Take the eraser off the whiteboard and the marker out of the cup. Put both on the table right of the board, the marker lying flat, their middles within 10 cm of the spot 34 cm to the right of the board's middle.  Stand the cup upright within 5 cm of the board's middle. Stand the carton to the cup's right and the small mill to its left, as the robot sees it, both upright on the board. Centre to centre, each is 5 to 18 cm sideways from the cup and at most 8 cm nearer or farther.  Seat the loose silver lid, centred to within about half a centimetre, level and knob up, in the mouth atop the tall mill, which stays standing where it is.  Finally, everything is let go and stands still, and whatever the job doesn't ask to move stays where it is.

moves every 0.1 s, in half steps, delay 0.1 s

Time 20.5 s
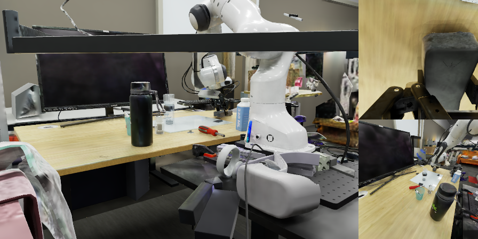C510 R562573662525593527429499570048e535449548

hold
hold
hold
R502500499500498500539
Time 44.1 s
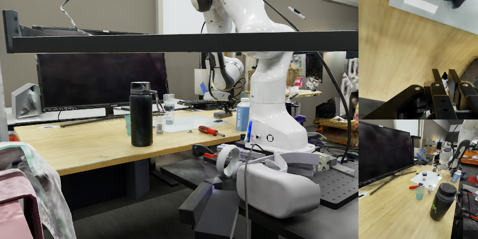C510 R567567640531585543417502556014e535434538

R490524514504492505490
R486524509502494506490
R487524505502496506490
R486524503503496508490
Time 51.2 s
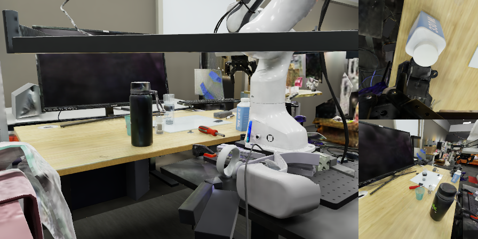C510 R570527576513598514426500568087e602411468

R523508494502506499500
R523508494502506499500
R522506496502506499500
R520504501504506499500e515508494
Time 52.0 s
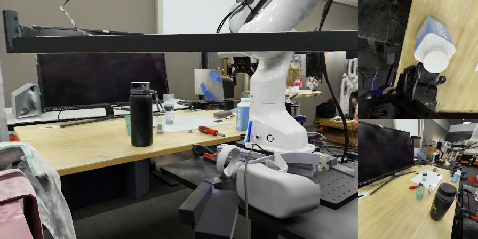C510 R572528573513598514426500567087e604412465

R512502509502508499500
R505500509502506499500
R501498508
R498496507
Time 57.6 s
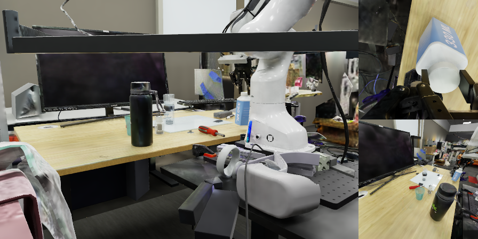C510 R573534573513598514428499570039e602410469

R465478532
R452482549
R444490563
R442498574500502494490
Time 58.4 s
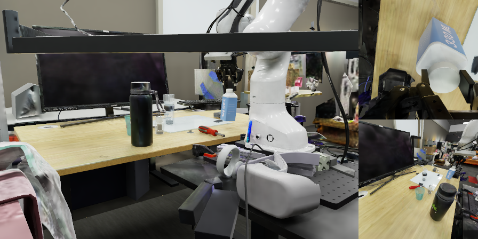C510 R556532585511599513427499569039e592406485

R459506602504504494490
R464502605504502494490
R467500608504500494490
R470498609504498494490
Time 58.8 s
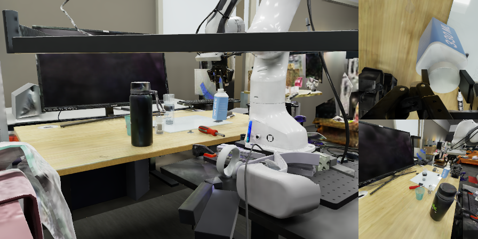C510 R548532595511599512429499570039e578404496

R472496610506498493490
R473494612505498492490
R476494613505498492490
R476492615505498492490
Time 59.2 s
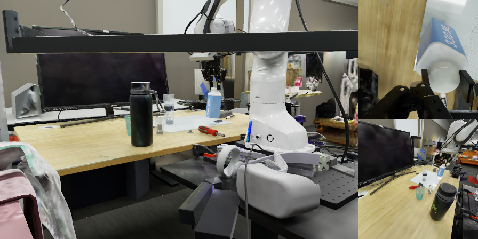C510 R542531608510599512429499570039e563406503

R478494615505498492490
R477494611505498490490
R479502606503498490490
R483506598501498491490
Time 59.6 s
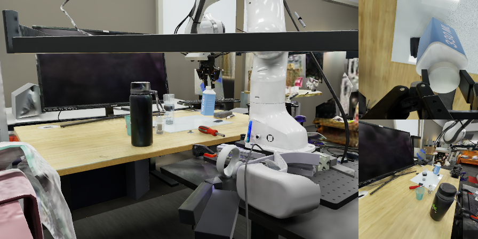C510 R536531621510598514429497570039e549410510

R488508579499500492490
R495518562499500492490
R498526548500500494490
R501528538
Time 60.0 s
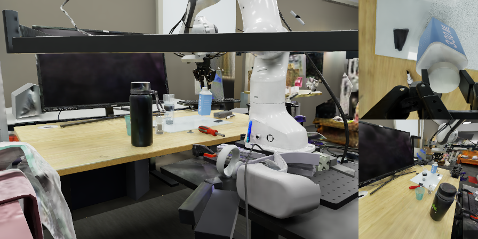C510 R533534629512598514429499570039e541415516

R503526533
R505514530
R505510526
R505510524
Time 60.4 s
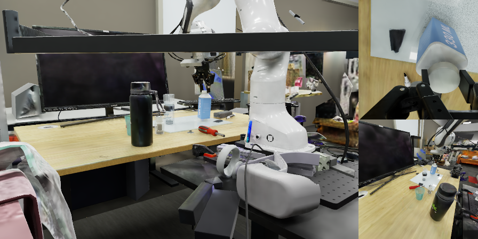C510 R533538631513598513429500570039e538418519

R505512519
R505514519
R506516521
R506510521
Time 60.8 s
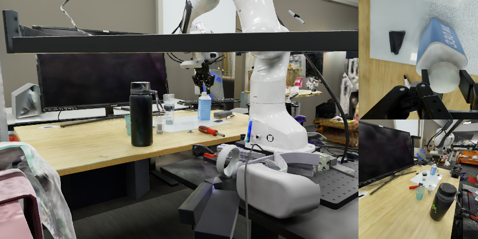C510 R533540631513598512429501570039e537419520

R506504523506498498490
R506502521
R506502521
R506502521
R506502521
R505502519
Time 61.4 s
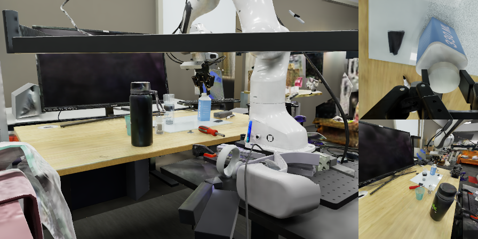C510 R533540632513598513429500570039e537419520

R506502515
R503502509
R502502506
hold
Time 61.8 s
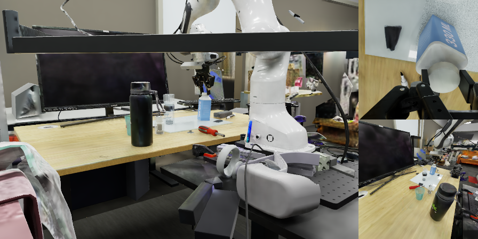C510 R534540634513598514428500570039e536420521

hold
hold
hold
R499502498500500500535
R499502498500500500535
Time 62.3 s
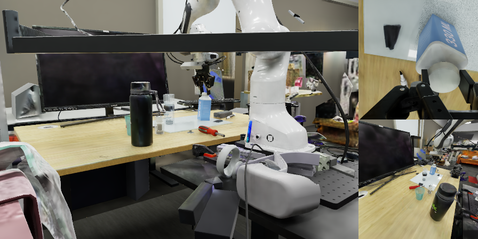C510 R534540634513598514428499570039e536420521

R499502498500500500535
R501502496497500499527
R502498493498500501518
R500494494498500501509
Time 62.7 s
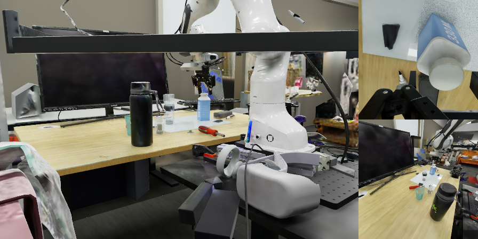C510 R534541634514598515428500570074e536421521

R500494494
R500494494
R500494494
R500494494
R500494494
R500494494
R500496494
R499482492
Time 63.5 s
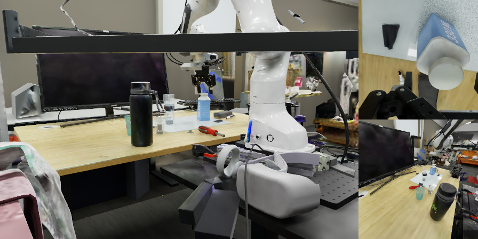C510 R534541634514598515428499570074e536420521

R497470491
R485454482498500501513
R473444472497500499513
R454452457497502499511
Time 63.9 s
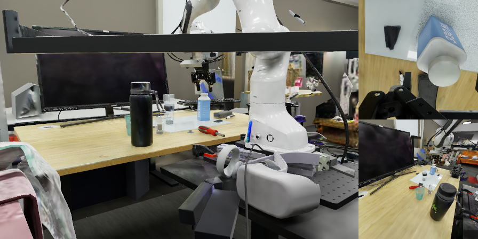C510 R532536632512598513427500569086e538418519

R440462447
R433478439497504499500
R435490432497504497500
R437498432497506497500
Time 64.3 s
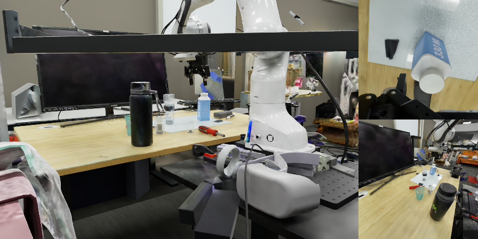C510 R521530626512599511427501568087e540415514

R438500431497506497500
R439500433496506499500
R437500434496506499500
R435500434496506499500
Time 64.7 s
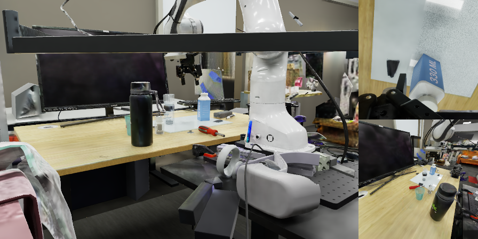C510 R511530617512599508427503568087e540413510

R435502432496504499500
R433502433
R433502433497506499500
R434504435496506499500
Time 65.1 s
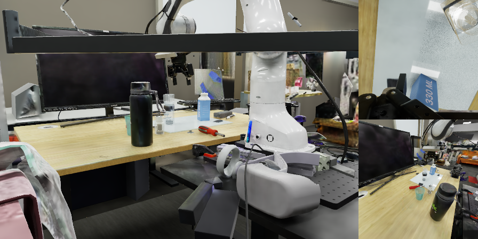C510 R500529608511599505427504568087e539412507

R435504434496506499500
R434504437496506499500
R432506437496506499500
R429506439496506499500
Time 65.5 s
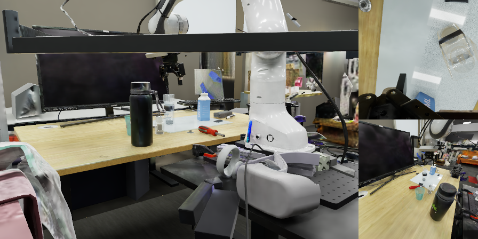C510 R489529598511599502427506568087e539412505

R427508440496506499500
R425510440496506499500
R423514441494508500500
R424518443494508500500
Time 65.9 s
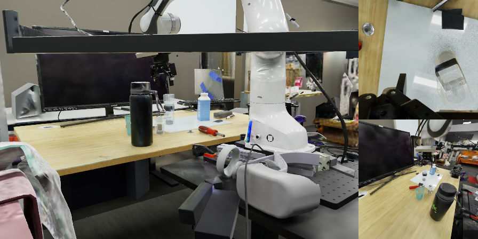C510 R479529589511599500426508567087e537412503

R424522445494508500500
R425530447496508499500
R423536447495508498500
R423540447495508498500
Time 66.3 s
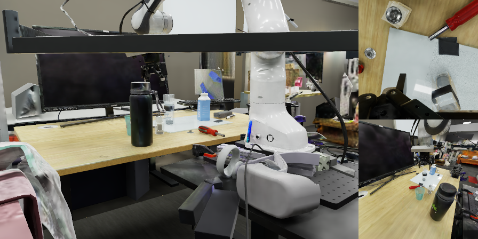C510 R469530580509600496426509567087e535413502

R422544450495508498500
R422546450497508497500
R425548451497508497500
R443540468497508497500
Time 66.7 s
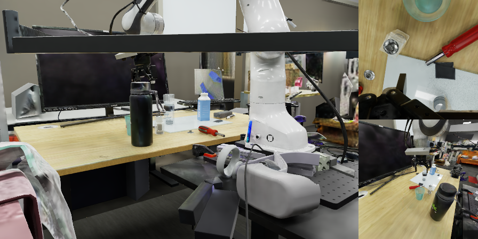C510 R458533571508599494426511567087e530415501

R449540472497508497500
R454540474497508497500
R454540474497508497500
R463538480499508496500
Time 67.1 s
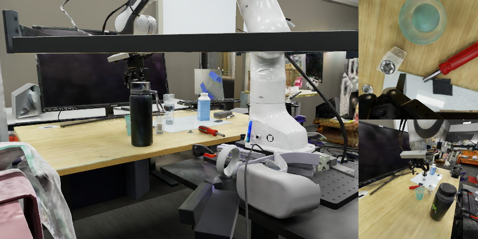C510 R452536566508599492426512566087e527417500

R468540482499508496500
R472540487499508496500
R474540488499508498500
R477540489501508497500
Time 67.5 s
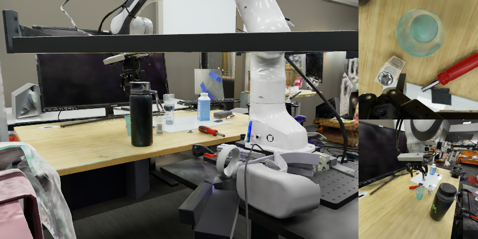C510 R449539564509599491426513566087e524418500

R478540491501508497500
R478540491501508497500
R476540492501508497500
R476538494502508499500
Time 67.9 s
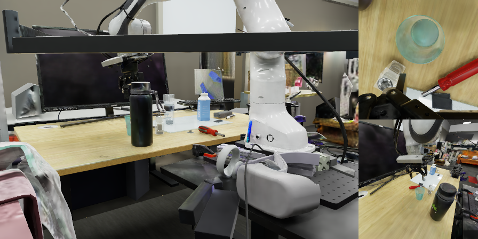C510 R448541562510599490426514566087e523419500

R480534497502508499500
R483530500502508499500
R484528502502508499500
R485526501502508499500
